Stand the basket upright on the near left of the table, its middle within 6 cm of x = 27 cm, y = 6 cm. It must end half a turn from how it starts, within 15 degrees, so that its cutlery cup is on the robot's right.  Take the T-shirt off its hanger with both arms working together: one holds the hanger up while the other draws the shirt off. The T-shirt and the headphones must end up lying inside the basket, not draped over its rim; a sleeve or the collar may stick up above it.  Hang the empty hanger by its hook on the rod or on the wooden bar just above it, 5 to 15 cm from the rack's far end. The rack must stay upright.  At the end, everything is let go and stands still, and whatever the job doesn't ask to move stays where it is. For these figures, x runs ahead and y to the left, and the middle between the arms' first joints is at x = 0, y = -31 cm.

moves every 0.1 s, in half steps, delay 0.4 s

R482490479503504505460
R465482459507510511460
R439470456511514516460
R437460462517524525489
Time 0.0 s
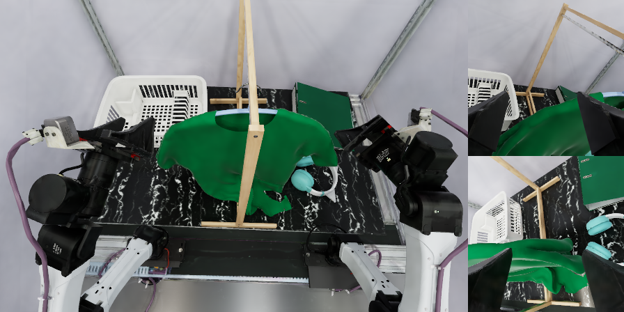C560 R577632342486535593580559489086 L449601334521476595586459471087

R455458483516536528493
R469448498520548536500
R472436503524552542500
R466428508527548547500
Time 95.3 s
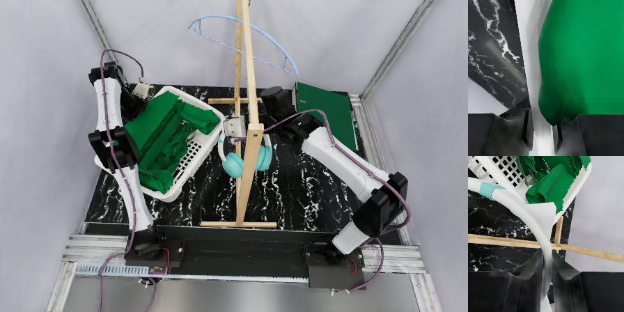C560 R501659374422552536482428567010 L409699400519597515585491448017

R404378479546464528491 L472502533516518516490
R404378477546464528491 L472502533516518516490
R407376475546466528491 L473502531516518516490
R410376472546466528491 L473502531514516515490
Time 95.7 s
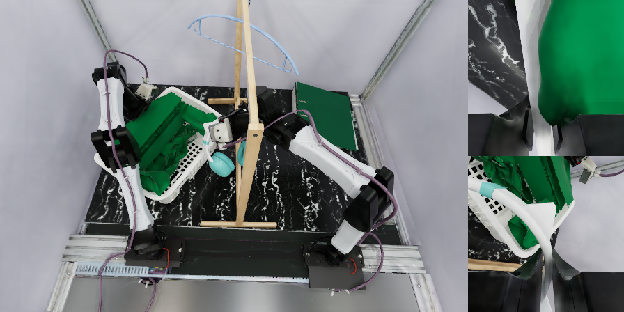C560 R487654371415545529476420555010 L410700401519597514583492444017

R423380472544468527491 L473498529515514513490
R435382474540472526491 L476492528515512513490
R448388479536476525491 L481492525513508511490
R458392480532480523491 L484492524512506508490
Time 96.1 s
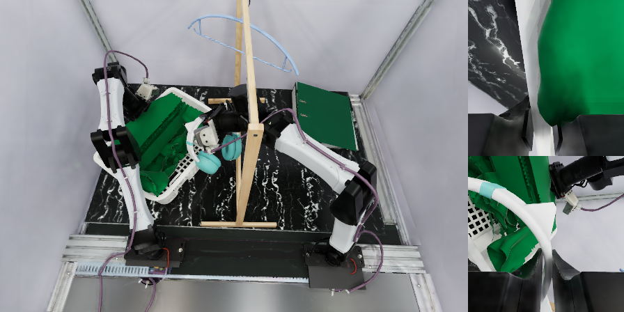C560 R473650369410539521473414542010 L410700401519597514581493442018

R467398479530482523491 L484492522512502508490
R476404477527484521491 L487492521511502506490
R480410477525484521491 L492492518509500505490
R482408479523486520491 L493492515507500504490
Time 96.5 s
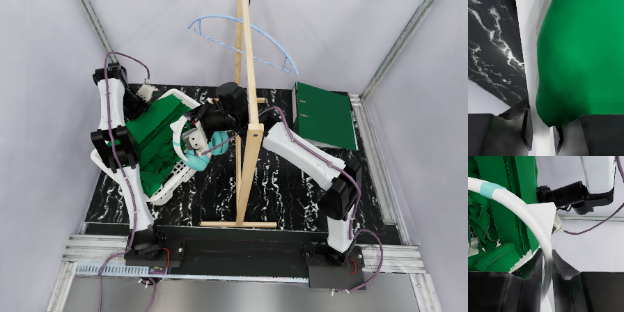C560 R462646368407534514472409531010 L409701402517597514578495438019

R482408479523486520491 L496492513508498503490
R482408479523488520491 L496492511506498502490
R486412479522488518491 L497492509
R492416479520490517491 L500494506
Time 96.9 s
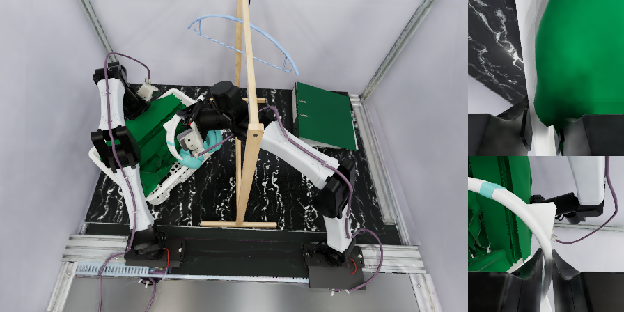C560 R458644367406531511472407525010 L408701403515598516577498436020

R497418482518490516491 L501494504
R504420482518492516491 L503496503
R503420484518492516491 L503496503
R505420485517494518491 L503496503
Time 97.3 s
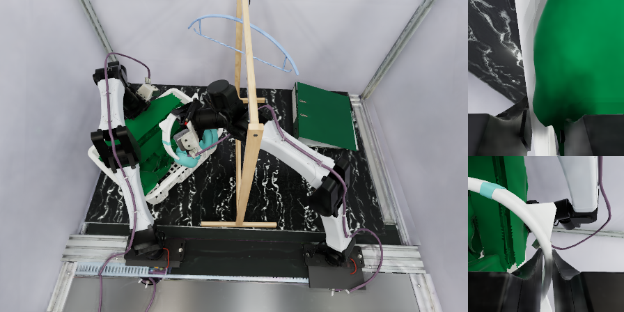C560 R455642366405529509473406522010 L407701404514597517577500436021

R505420485517494518491 L501496503
R504424487515494518491 L501498503
R506426487514496515491 L501496503
R508432488512498515491 L503498503
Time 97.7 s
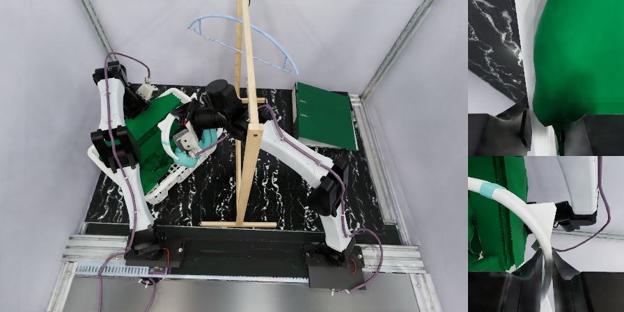C560 R455642366405530508473406521010 L407701404514597517577501436021

R509446491509500511491 L503498503
R509462492506500506491 L503498503
R506480496 L501498503
L501498503
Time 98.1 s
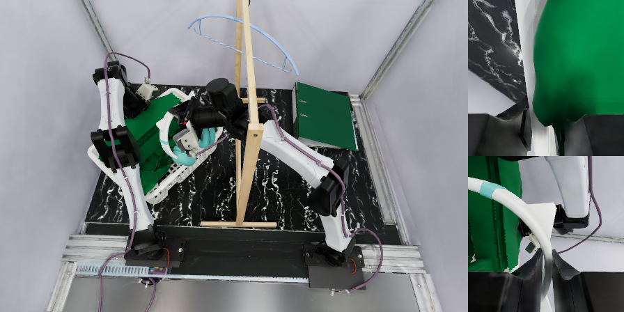C560 R454639365404526507475405517010 L407701404514597518577501436021

R499514502 L501498503
R499518504 L503498503
R499518504 L503498503
R481534513498500499491 L504498501
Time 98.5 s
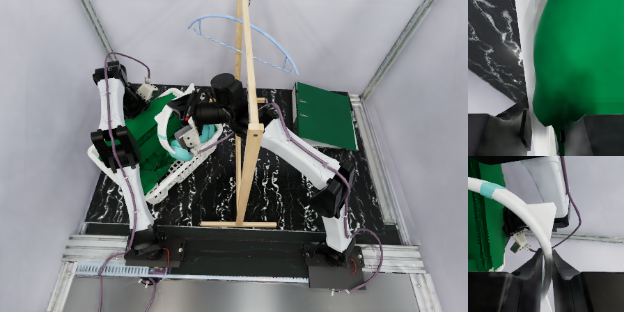C560 R455631364402520507481403513010 L407701404514597518577501436021

R461552523500500500491
R441568533501500503491
R422590544503500505491
R429592544
R437596542
R448582542
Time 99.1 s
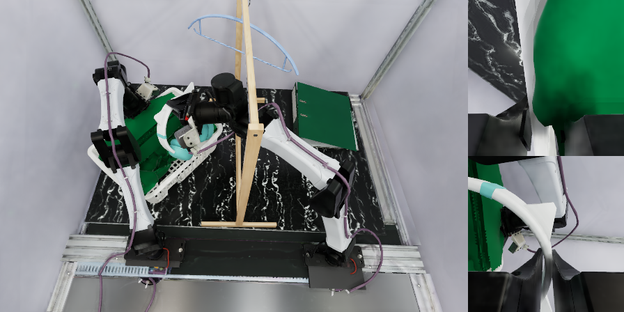C560 R454630364402519507482402511010 L407700405513597518577501436021

R456572538
R458580537501502503491
R461596534497502497491 L503502497
R464610532494504494491 L503502497
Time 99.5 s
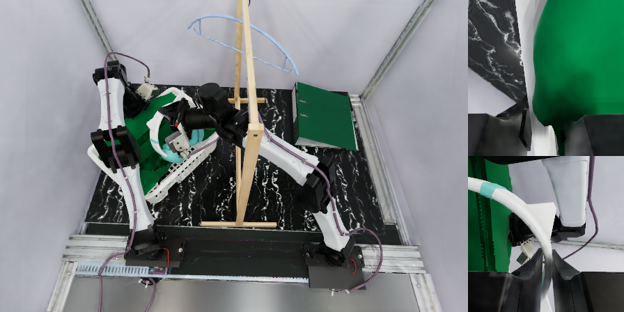C560 R445643368402520505481402512010 L407700405513597519577502436021

R467610529491504489491 L503504497
R470598526491504489491 L505502497
R473586525491504489491 L505504497
R477582524492504487491 L503504497
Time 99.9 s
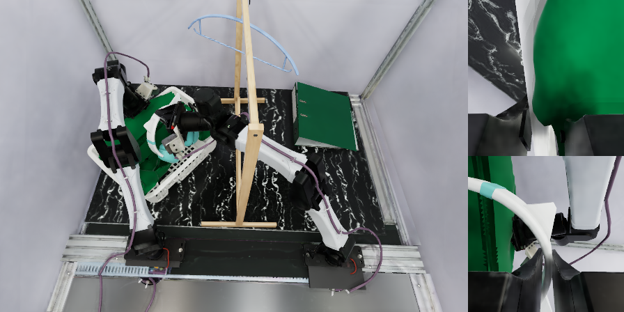C560 R441651372402518506482402511010 L407700405513597519577502437021

R485574520492504487491 L501502496
R485582520489504484491 L501504496
R487590519487504483491 L503502497
R485592518487504483491 L503502497
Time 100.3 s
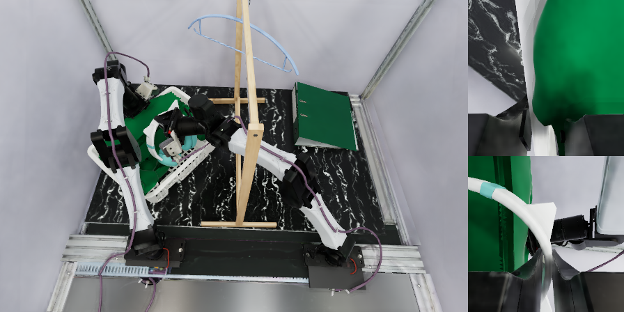C560 R437660374402521505480403513010 L407700405513597519577502437021

R491592516487504483491 L503502497
R491590516487504483491 L501502496
R491584514489504484491 L503502497
R491580514489504484491 L503502497
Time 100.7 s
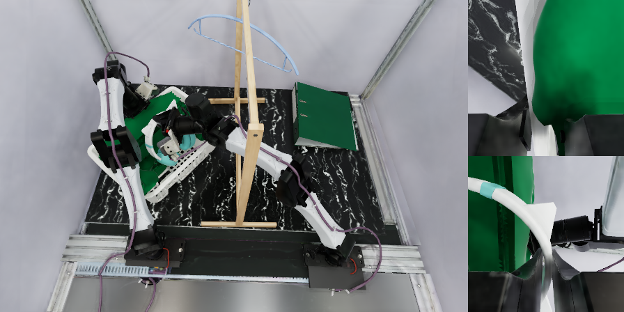C560 R435661376403523505478403514010 L407700405513597519577502437021

R491582514489504484491 L503502497
R491586514489504484491 L503502497
R492586512489504484491 L503502497
R494582511491504484491 L503502497
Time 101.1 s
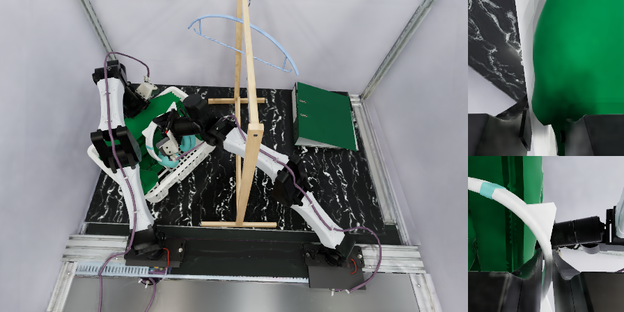C560 R434665376403526504475404516010 L407700405513597519577502437021

R497574509492504487491 L501502496
R497562508493504489491 L501502496
R497556508495504490491 L503502497
R497556508495504490491 L503502497
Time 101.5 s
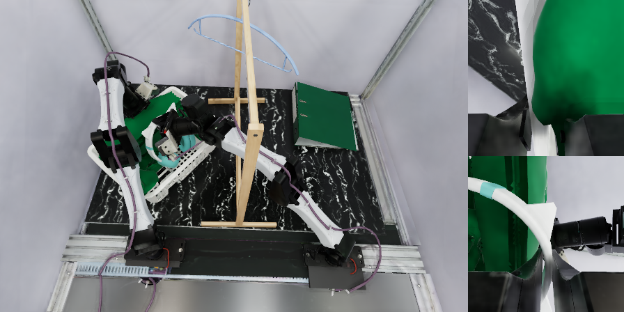C560 R433668377404528504473405518010 L407700405513597519577502437021

R497556508495502490491 L503502497
R498550506494502492491
R501534504496502494491 L501502496
R503506503
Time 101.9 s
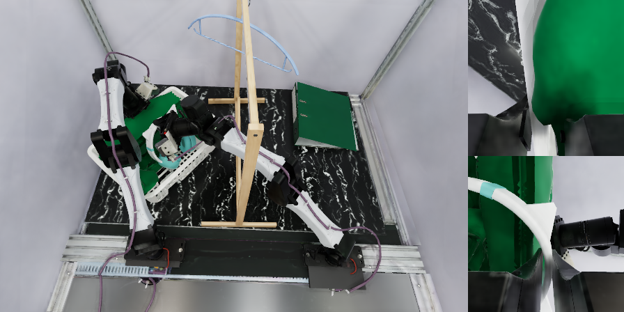C560 R433669377404529504472406518010 L407700405513597519577502437021

R504488501
R502486501 L503502497
R502486501 L503502497
R502482501 L503502497
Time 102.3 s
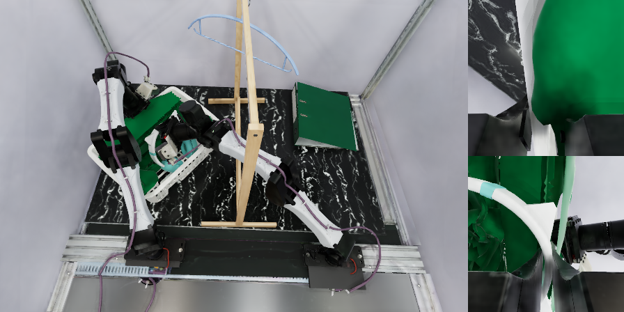C560 R433678378406534504467408521010 L407700405513597519577502437021

R502482501
R502482501
R502482501
R502482501
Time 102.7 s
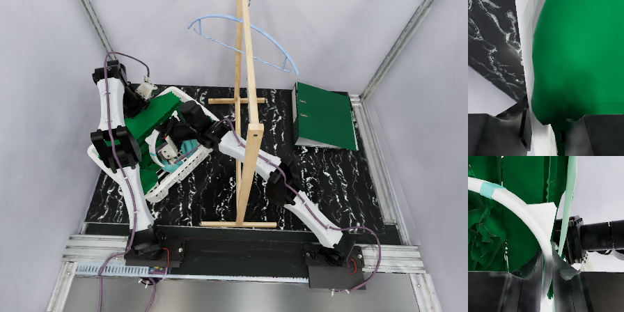C560 R433679378406534504467408522010 L407700405513597519577502437021

R502484501
R502484501
R502484501
R502484501
R503484499
R503486499
R501486498
R501488498
R498492499
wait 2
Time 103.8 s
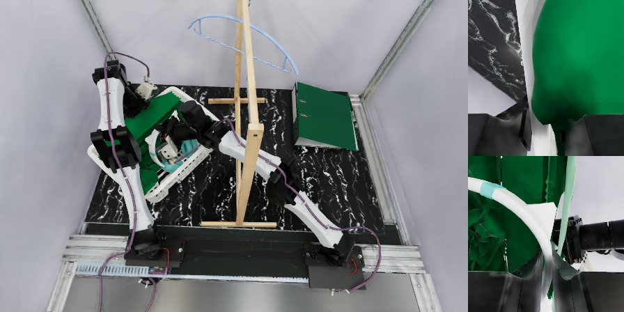C560 R433678378406534504468408521010 L407700405513597519577502437021

hold
R498504499
R497510501499500497491
R497520501
R497524501
R497542503496500494491
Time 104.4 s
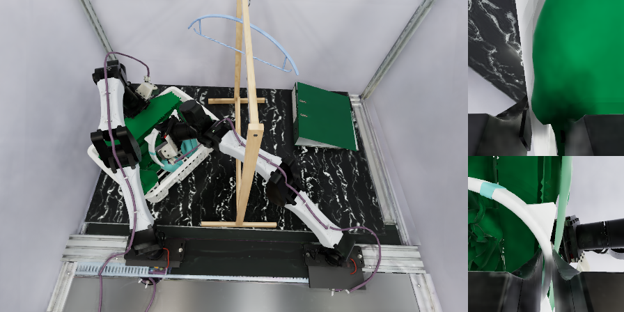C560 R433677378406533504468408521010 L407700405513597519577502437021

R497552503494500492491
R496556505492500491491
R494560504493500489491
R494568504493500489491
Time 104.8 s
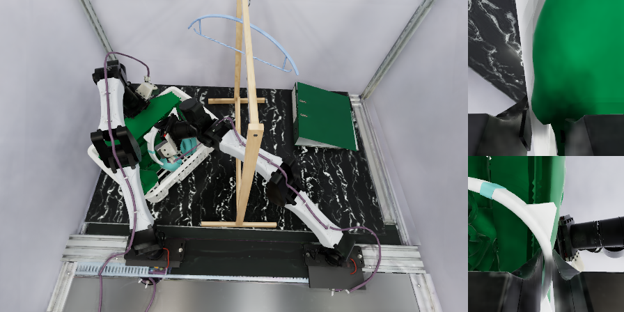C560 R433674378405532505470407520010 L407700405513597519577502437021

R494590504490500486491
R494616506487500483492
R494620506487500481491
R492626506485500480491
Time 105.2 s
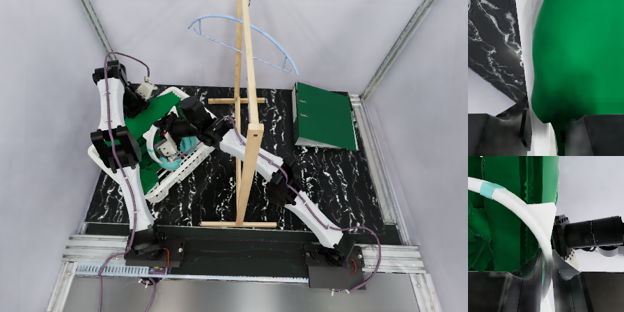C560 R433671378405530505471406519010 L407700405514597519577502437021

R492628506485500480491
R494622506487500481491
R494610504489500484491
R494602504489500484491
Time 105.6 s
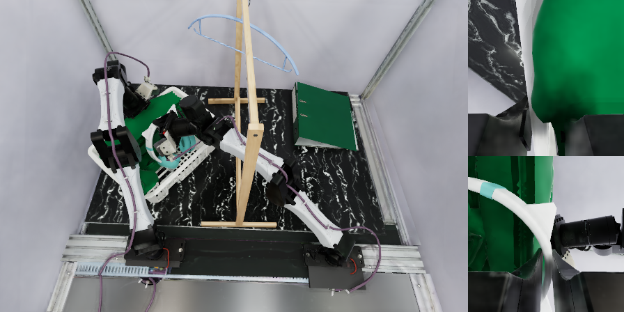C560 R433671378405530505471406519010 L407700405514597519577502437021

R494602504489500484491
R494608504489500484491
R497616503487500481491
R497614501487500481491
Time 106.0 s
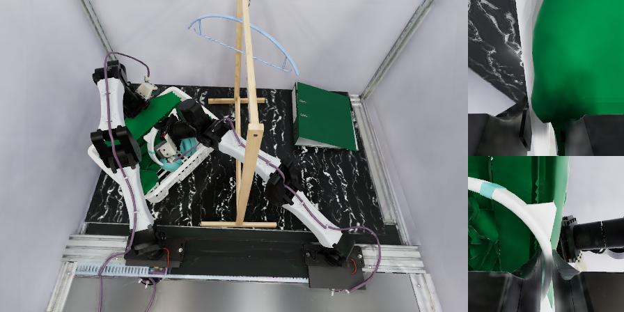C560 R432676378406533504469407521010 L407700405514597519577502437021

R497612501487500481491
R497608501489500484491
R497600501489500484491
R497596501491500484491
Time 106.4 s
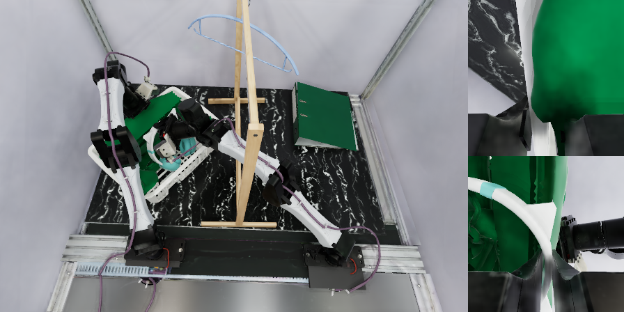C560 R432676379406533505469407521010 L407700405514597519577502437021

R499592502491500484491
R499592502491500484491
R500586500491500484491
R501582498491498484491
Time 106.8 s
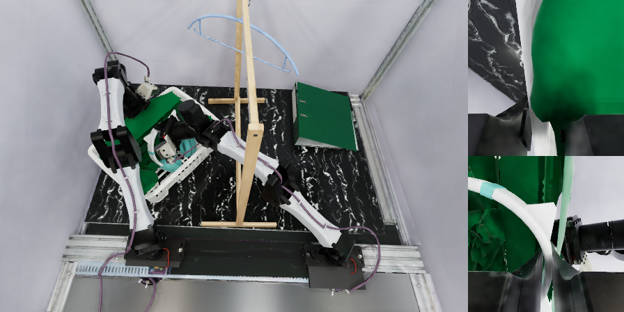C560 R432679379406534504468408522010 L407700405514597519577502437021

R502576494491498484491
R504570489489498484491
R500500500500500500491
R500500500
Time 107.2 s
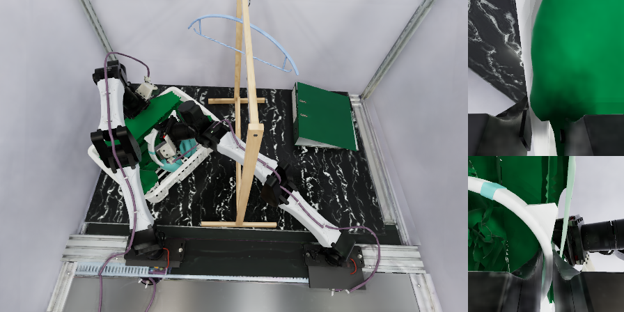C560 R431680380406533505469408522010 L407700405514597519577502437021

R496484494
R492472491504498506491
R492464491504498508491
R493464489504498508491
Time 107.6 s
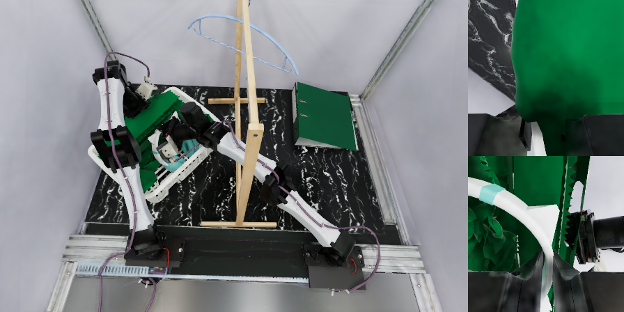C560 R432686383407536506467409524010 L407700405514597519577502437021

R493462489504498508491
R493464489504498508491
R492464491504498508491
R492464491504498508491
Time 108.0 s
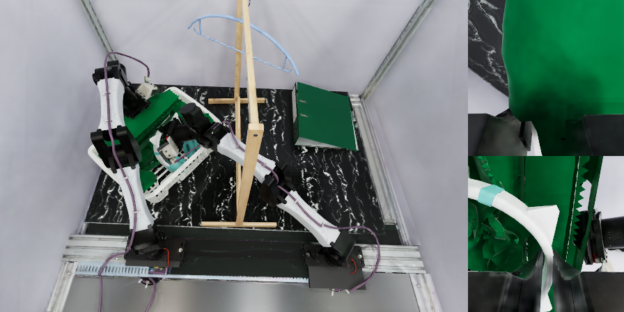C560 R432688383407537505466409524010 L407700405514597519577502437021

R492464491504498508491
R492466491504498508514
R492466491504498506513
R494466492504498506512
R500468500504500506500
R510470514503502505500
R513470519503504505500
R511470516503502505500
R507470511504502506524
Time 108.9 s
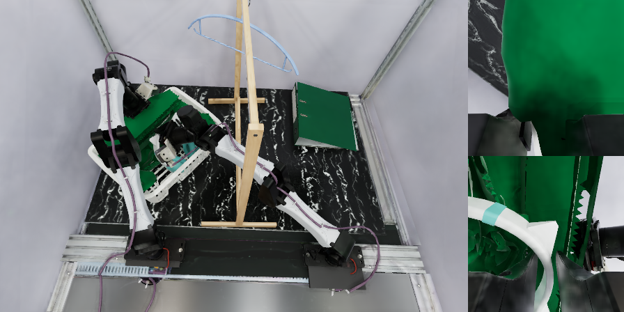C560 R430687380407536504466409523022 L407700405514597519577502437021

R505472510504502506524
R504476506503502503518
R502488501
hold
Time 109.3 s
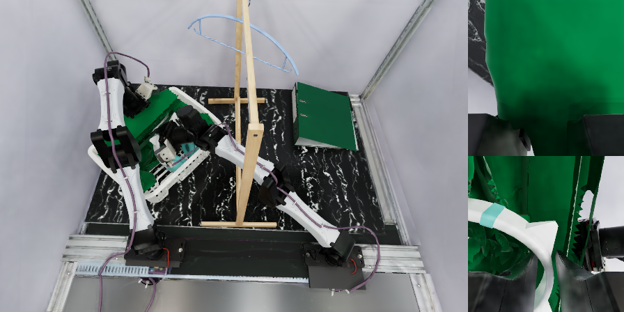C560 R430687380407536504466409524025 L407700405514597519577502437021

R501508498
R501508498
R526496498
R554484497
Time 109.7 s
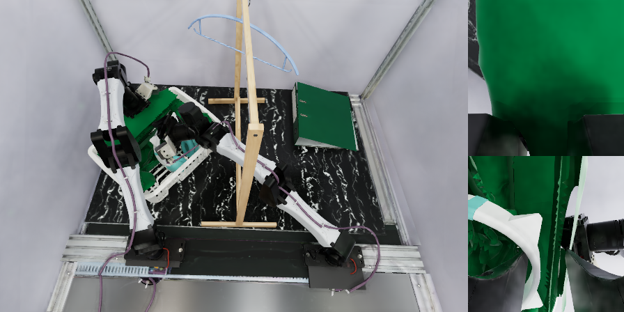C560 R431683381406533505469408522046 L407700405514597519577501437021

R578468494
R580426506511502512500
R553442511512500515500
R552480507506502506500 L503496505502508501490
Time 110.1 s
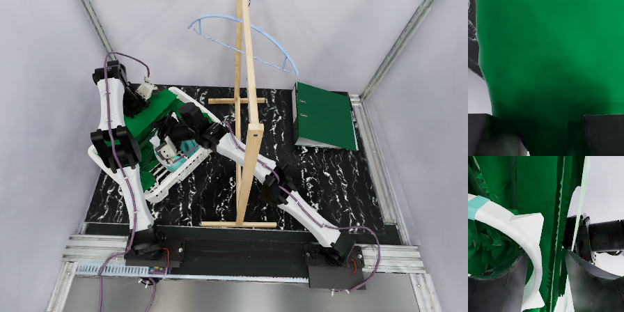C560 R432685380407536504466409524046 L407700405514597519577501437021

R554512501501504498500 L508494509505514504490
R563534494496506492500 L511492512506520506490
R573516495497510495500 L513490517508530507490
R578492499501514498500 L518486521511538510490
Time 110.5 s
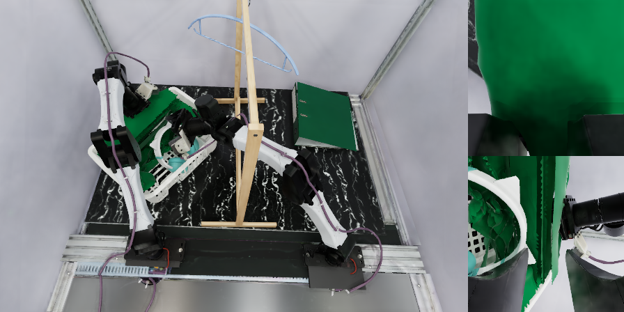C560 R446671381406532508471407523046 L407700405514597519577501437021

R587484506501518498500 L521482526513546513490
R564496511501516498500 L513482525513542513490
R564510511497516497500 L508480526515546513490
R566526509496518494500 L506480525516548514490
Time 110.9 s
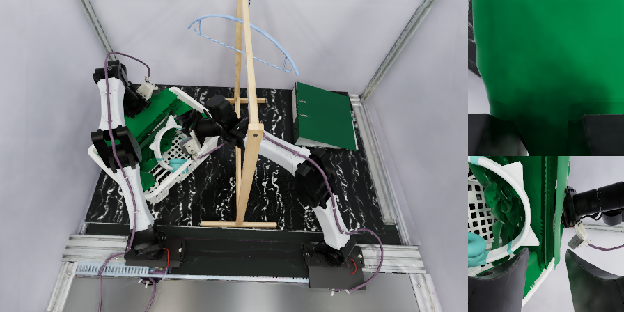C560 R455670379406533510470408525046 L408700405514597519576501435021

R584538507491520491500 L506480527518552515490
R567534508492518491500 L501480528518546515490
R570522506494518494500 L504480527519548513490
R573526503494520494500 L506482527519550513490
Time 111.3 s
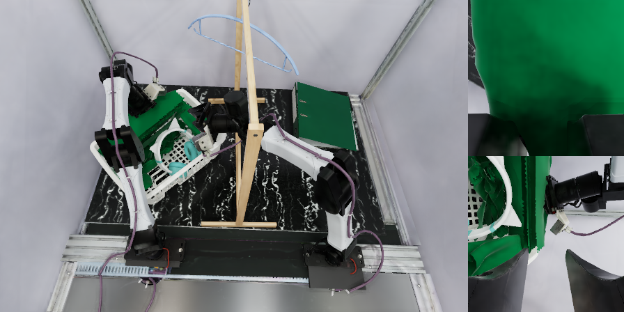C560 R467661378406529517475406523046 L413700405517597517568501427020

R585542499490520492500 L511482525520556511490
R565546501492518493500 L506482525520550511490
R568538504494518494500 L509484522518552510490
R572540505494518494500 L511484518516552508490
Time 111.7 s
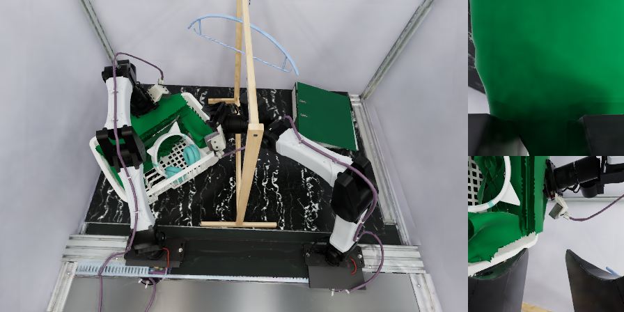C560 R478658378407529524477406525046 L415699405519597515558502419020

R586548501491520491500 L516486514515556507490
R567546501490516492500 L512486515515548507490
R571542502492518493500 L516486509513550504490
R572548499490518492500 L518486504511550504490
